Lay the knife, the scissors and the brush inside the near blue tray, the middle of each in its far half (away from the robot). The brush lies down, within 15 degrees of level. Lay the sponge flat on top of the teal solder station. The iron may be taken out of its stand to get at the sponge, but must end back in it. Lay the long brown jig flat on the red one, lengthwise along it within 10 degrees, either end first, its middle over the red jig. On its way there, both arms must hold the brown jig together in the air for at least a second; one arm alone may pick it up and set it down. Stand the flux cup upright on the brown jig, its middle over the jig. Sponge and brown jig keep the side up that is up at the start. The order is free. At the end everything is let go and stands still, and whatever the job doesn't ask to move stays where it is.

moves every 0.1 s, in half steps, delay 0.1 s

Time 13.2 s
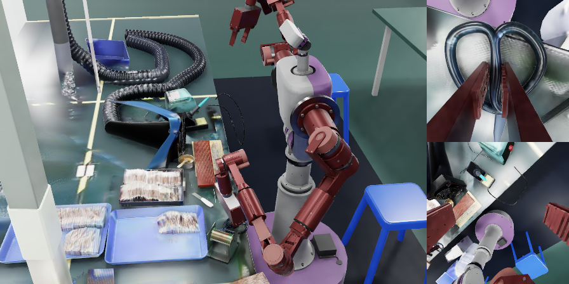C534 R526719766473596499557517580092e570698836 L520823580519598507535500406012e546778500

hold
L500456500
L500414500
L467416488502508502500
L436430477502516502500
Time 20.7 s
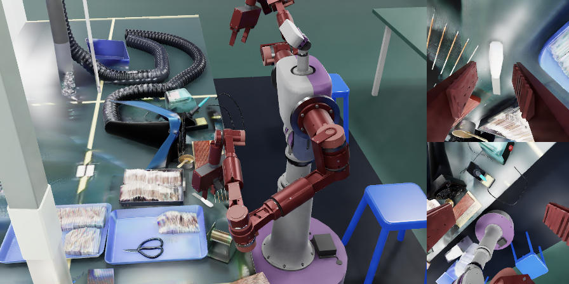C534 R526719766473596499558517580092e570698836 L495812610489599512426500433035e519753512

L504508496
L509514491
L507518495
L502522498e514530499
L500522500e514534503
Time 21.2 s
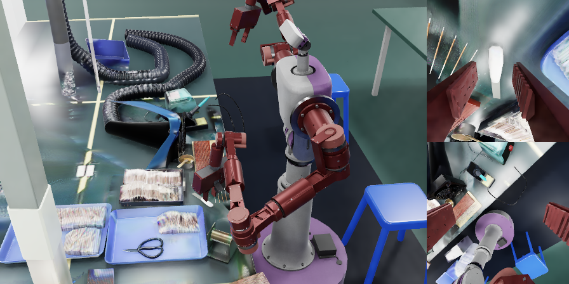C534 R526719766473596499558517580092e570698836 L496814609488599512426500433035e520755511

L500524504
L500522504
L498522502
L498522504
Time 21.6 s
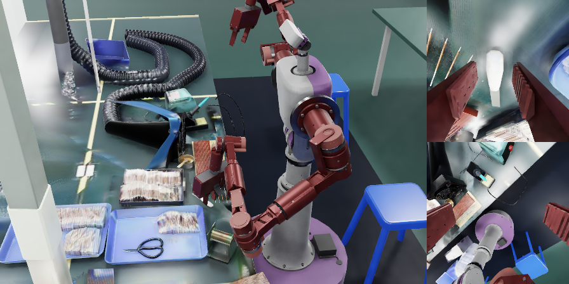C534 R526719766473596499558517580092e570698836 L495820609488599512426500433035e522760512

L498522504e512528505
L498516502e514528503
L502510502
L500504500500500502494
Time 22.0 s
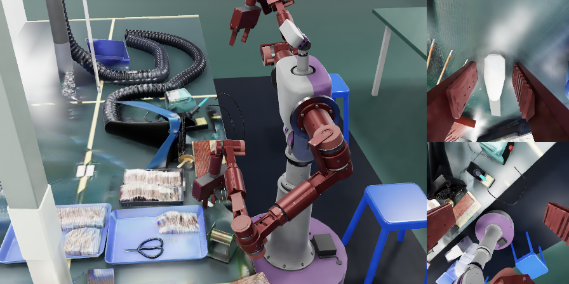C534 R526719766473596499558517580092e570698836 L495823609489599512426500433035e524764513

L500502500500500502494
L500500500500500500489
L500500500500500500489
L500500500500500500489
